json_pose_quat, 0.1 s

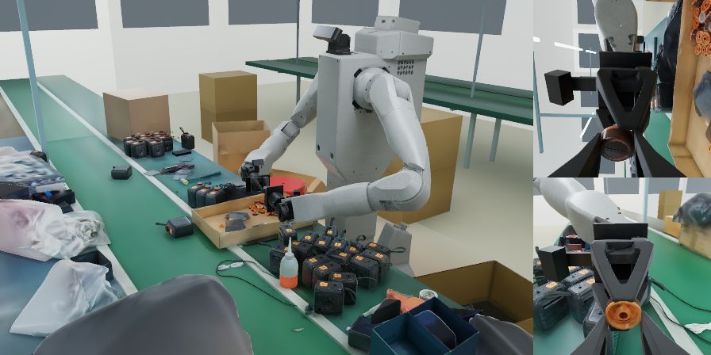R 403 20 196, 0 100 0, 100 0 0, 25. L 401 40 202, 0 -100 0, -1 0 -100, 25. Camera 1008 1701 902, -32 -88 -34, -94 34 0
{"right": {"position": [0.403, 0.020, 0.196], "rotation": [0.500, -0.498, -0.501, -0.501], "gripper": 0.025}, "left": {"position": [0.401, 0.040, 0.202], "rotation": [0.005, 0.001, -0.706, 0.708], "gripper": 0.025}}

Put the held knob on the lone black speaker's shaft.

{"right": {"position": [0.402, 0.020, 0.194], "rotation": [0.500, -0.499, -0.502, -0.500], "gripper": 0.019}, "left": {"gripper": 0.016}}
